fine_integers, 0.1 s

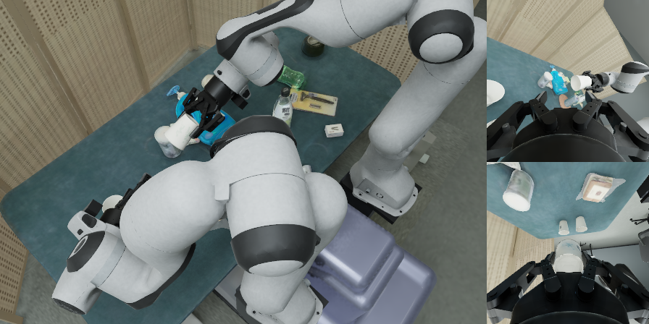R 427 141 272, 10 84 -53, -98 17 8, 57. L 383 348 267, 50 -83 -26, -39 -48 79, 85. Camera -111 491 1121, 35 -38 -86, -72 -70 1
42741,14147,27225,-14262,17629,8774,5748,38312,34826,26749,19062,-789,8067,8483

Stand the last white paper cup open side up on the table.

44045,12848,29100,-12854,16277,9046,5763,38616,30539,28244,18080,792,7190,8500
